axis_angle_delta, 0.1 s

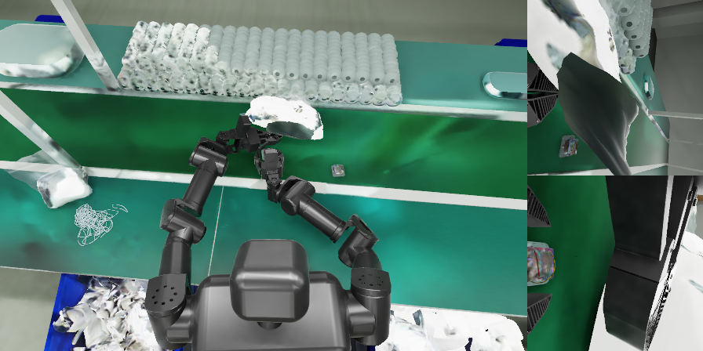R 648 -18 40, 91 9 -41, 10 -100 0, 67. L 656 -65 144, 25 -93 -27, -96 -27 0, 0. Camera -46 7 1196, 45 0 -89, -3 -100 -1

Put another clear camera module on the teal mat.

right position: 1.0 -0.1 -1.0; rotation: -0.84 -0.39 -0.38 0.4; gripper: 6.6
left position: 0.0 0.0 0.0; rotation: 0.07 0.69 -0.73 0.1
